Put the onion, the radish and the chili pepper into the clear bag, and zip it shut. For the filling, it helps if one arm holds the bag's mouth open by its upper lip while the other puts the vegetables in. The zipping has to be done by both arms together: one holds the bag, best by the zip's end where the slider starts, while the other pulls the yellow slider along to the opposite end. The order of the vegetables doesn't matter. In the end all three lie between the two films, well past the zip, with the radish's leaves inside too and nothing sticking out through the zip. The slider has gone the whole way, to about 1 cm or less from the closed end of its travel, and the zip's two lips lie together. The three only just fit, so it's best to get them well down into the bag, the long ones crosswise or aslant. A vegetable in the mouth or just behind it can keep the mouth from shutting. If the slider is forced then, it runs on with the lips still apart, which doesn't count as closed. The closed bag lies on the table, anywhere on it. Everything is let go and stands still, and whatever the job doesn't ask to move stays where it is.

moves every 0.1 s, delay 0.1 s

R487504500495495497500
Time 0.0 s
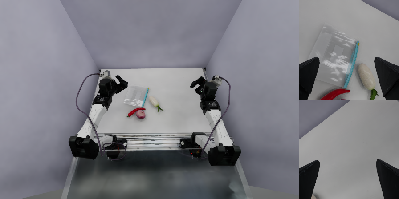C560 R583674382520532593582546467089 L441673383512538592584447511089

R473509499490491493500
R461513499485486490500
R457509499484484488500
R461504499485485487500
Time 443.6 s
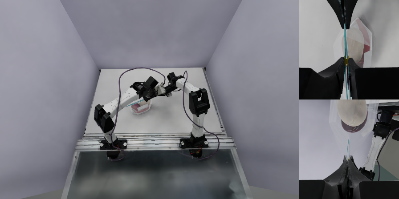C560 R501697372417552479538524410002 L491689368527587542541529414007

R500498500
hold
hold
hold
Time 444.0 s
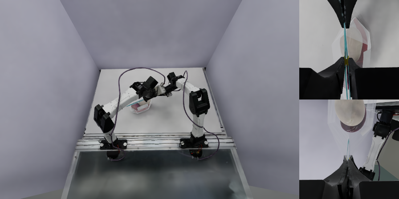C560 R501697372417552479538524411002 L491688368527587542541529414007

hold
hold
hold
hold
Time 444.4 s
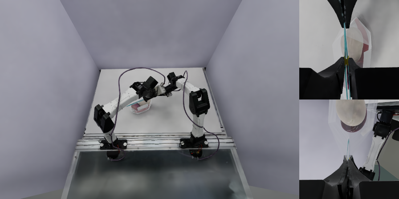C560 R501697372417552479538524411002 L491688368527587542541529414007

hold
hold
hold
hold
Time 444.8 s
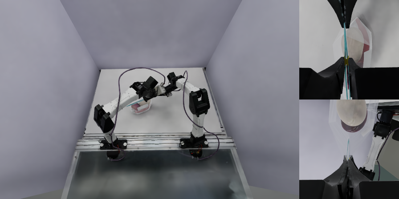C560 R501697372417552479538524411002 L491688368527587542541529414007

hold
hold
hold
hold
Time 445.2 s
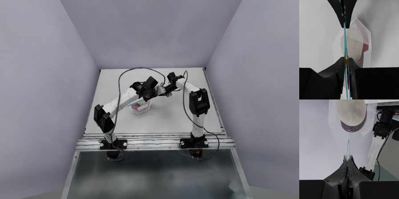C560 R501697372417552479538524411002 L491688368527587542541529414007

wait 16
L486501495
L473501489
L461501483
L455501480
L454501481
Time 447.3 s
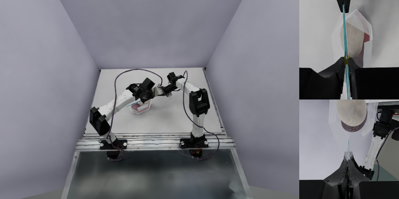C560 R501696372417551479538525411002 L484688365526586543541530414007

L455503481
R500502500 L456503481
R500502500 L456504482
R500502500 L469503487
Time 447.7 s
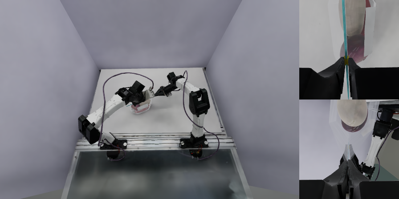C560 R500696372416551479538525411002 L471688358526587543542530414007

R501502500 L472503488
R501502500 L476503490
R501503500 L478504491
R501503500 L478504491
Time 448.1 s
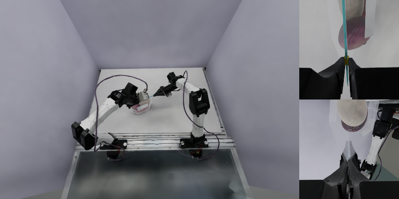C560 R500695372416550478538525411002 L462688355526587542541530414007

R501503500 L481504492
R501503500 L483504493
R501503500 L487503495
R501503500 L490503496
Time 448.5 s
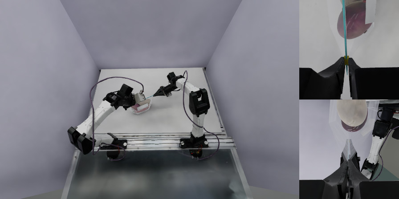C560 R500695372416550478538525411002 L457688353526587542541529414007

R501503500 L490503496
R500503500 L490503496
R500503500 L489503495
R501503500 L489503496
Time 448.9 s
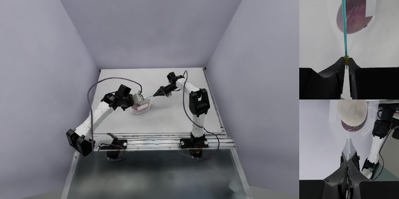C560 R500695372416550478538525411002 L454688352527587542541529414007

R501503500 L491503496
R502503501 L492503497
R503504502 L493502498
R503504502 L493502498
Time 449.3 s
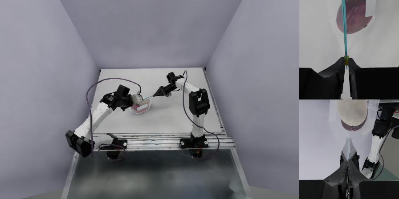C560 R500695371416550478538524411002 L454688351528587542541528413007

R503504502 L493502498
R503504502 L493502498
R502504501 L494501499
R502504501 L494500499
R502504502 L494500499
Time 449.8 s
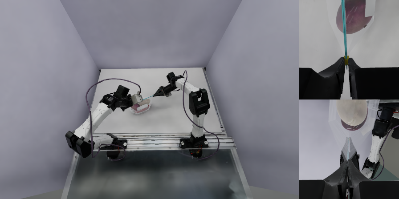C560 R500695371416550478538525411002 L454689351529586542541528413007

R502504501 L494500499
R502504501 L494500499
R502504501 L494500499
R502504501 L494500499
R502504501 L494500499
R502504501 L494500499
R502504501 L494500499
R502504501 L494500499500499503514
R502504501 L494500499500499503506
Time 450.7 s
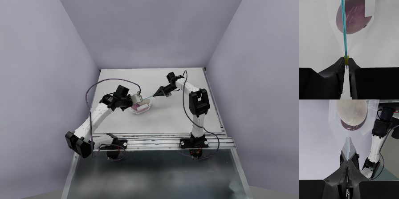C560 R500695371416550478538525411002 L454689351530586542540529413007

R502504501 L494500499
R499503498 L506497505502500498500
R495502494 L514496509504501494500
R493502493 L515495509504501494500
